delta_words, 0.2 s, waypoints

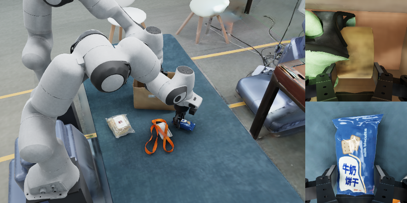R 133 1001 864, 0 100 0, -47 0 -88, 51. L 7 925 1057, 2 100 0, -100 2 2, 49. Camera 1020, 0 70 71, 100 0 0

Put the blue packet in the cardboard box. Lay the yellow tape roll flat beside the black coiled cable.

R down 1 tipaway 0 close 1 L tipaway 0 close 40
